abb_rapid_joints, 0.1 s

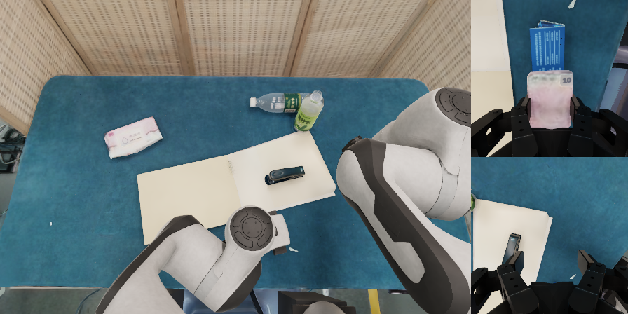R joints -9 -29 3 -157 2 129 5, 362 -287 234, 1 1 -100, -85 -53 -1, 68. L joints -9 -14 -50 -165 -25 154 -4, 208 -25 98, -1 0 -100, -97 -24 1, 45. Camera 153 6 883, 36 -1 -93, 3 -100 2
T_ROB_R: MoveAbsJ [-8.7,-28.5,2.9,-157.2,2.5,129.4,5.2], vmax, fine, tool0;
T_ROB_R: g_MoveTo 68.0;
T_ROB_L: MoveAbsJ [-8.9,-13.6,-49.7,-165.1,-25.1,153.8,-4.2], vmax, fine, tool0;
T_ROB_L: g_MoveTo 44.6;

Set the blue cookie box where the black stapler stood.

T_ROB_R: MoveAbsJ [-9.0,-28.4,3.3,-156.8,2.1,128.4,4.6], vmax, fine, tool0;
T_ROB_R: g_MoveTo 68.2;
T_ROB_L: MoveAbsJ [-8.7,-13.8,-50.1,-165.7,-25.5,154.4,-5.1], vmax, fine, tool0;
T_ROB_L: g_MoveTo 4.6;
